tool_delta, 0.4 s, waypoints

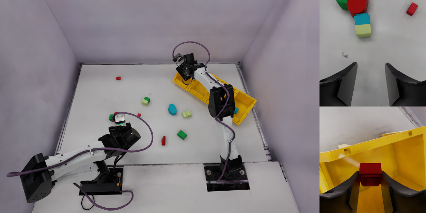R 185 871 763, -11 74 66, 76 -37 54, 31. L -177 858 343, -17 63 76, 97 -3 24, 49. Camera 931, 1 86 51, 100 -1 0

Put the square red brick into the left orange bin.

R491498507500498500469 L505489516508500495501
